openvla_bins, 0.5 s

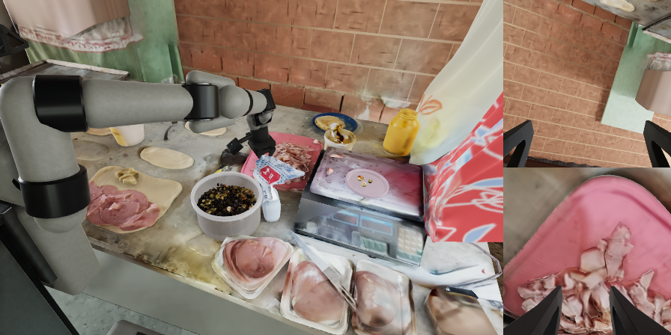R 39 -26 1038, 13 76 63, -37 -55 75, 37. L -612 -303 785, 26 -27 93, -94 13 31, 89. Camera 681, 0 -79 -61

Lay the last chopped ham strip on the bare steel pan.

130 135 132 128 128 128 109 128 128 128 128 128 128 252
